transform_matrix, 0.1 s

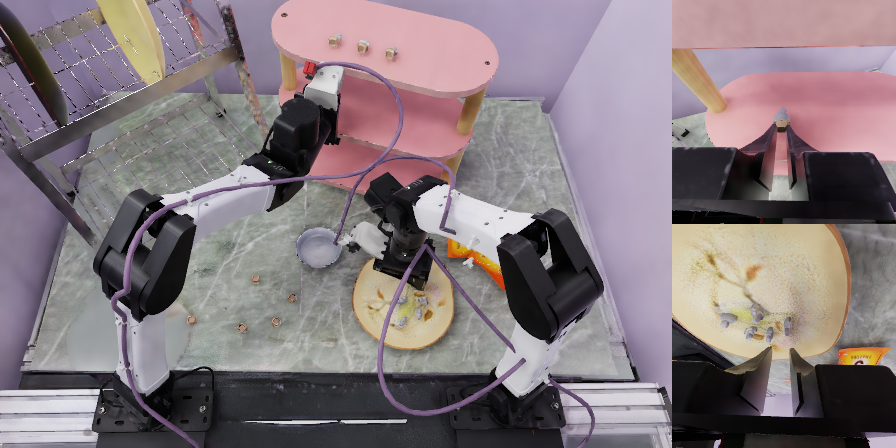R 231 -170 58, -4 -2 -100, 95 -31 -4, 23. L 505 -2 239, 94 -33 -11, -34 -94 -2, 13. Camera -174 7 947, 51 -2 -86, -1 -100 1
right matrix: 0.307 0.951 -0.044 0.231 0.951 -0.308 -0.018 -0.170 -0.031 -0.036 -0.999 0.058; gripper: 0.023
left matrix: 0.097 -0.335 0.937 0.505 -0.056 -0.942 -0.331 -0.002 0.994 -0.020 -0.111 0.239; gripper: 0.013

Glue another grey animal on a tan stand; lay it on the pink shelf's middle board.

right matrix: 0.273 0.962 -0.002 0.236 0.962 -0.273 -0.004 -0.168 -0.004 -0.001 -1.000 0.054
left matrix: 0.095 -0.343 0.935 0.510 -0.041 -0.939 -0.341 -0.002 0.995 -0.006 -0.103 0.222; gripper: 0.007
